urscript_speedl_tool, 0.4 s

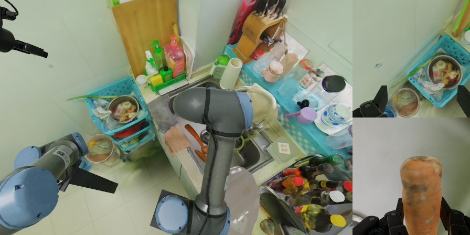R 212 1097 577, 7 99 12, 48 -13 87, 45. L -546 514 541, 12 88 47, 96 2 -28, 87. Camera 945, 0 89 45, 100 0 0

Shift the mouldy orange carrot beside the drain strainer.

speedl(in_tool([-0.074, -0.117, -0.008, 0.00, 0.03, -0.24]), a=5) # right
rq_move(241) # right
speedl(in_tool([0.000, 0.000, 0.000, 0.00, 0.00, 0.00]), a=5) # left
rq_move(2) # left
